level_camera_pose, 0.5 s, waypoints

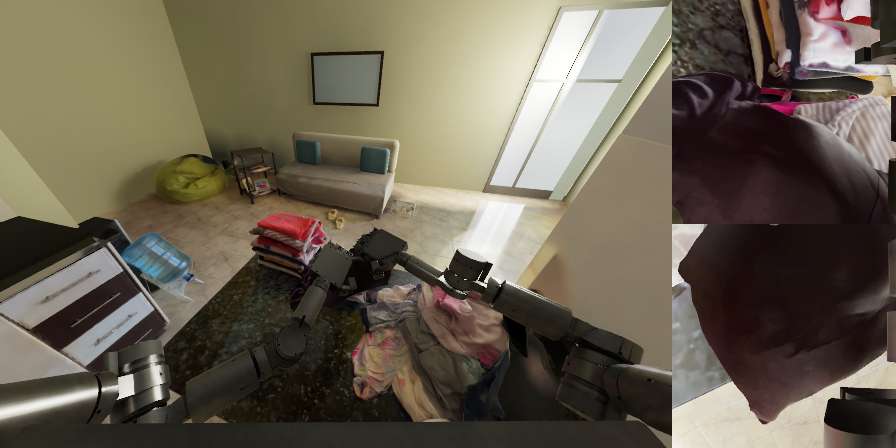R 134 542 561, 4 96 29, 26 27 -93, 43, tips -59 -65 138, -68 -114 135, -45 -133 134, -5 -90 64. L -10 537 499, -15 95 27, -3 -28 96, 43, tips -59 84 128, -63 131 123, -41 158 128, -11 105 33. Base. Camera 723, 0 56 83, 100 0 0
R533635390504596529526527407043t500500500i500500500m500500500r500500500 L498634375485595527497472596043t500500500i500500500m500500500r500500500 B500500500

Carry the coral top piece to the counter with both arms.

R520605396510595528505528404045t500499499 L481606399492595530516472595045t500501499r500500499 B500500501
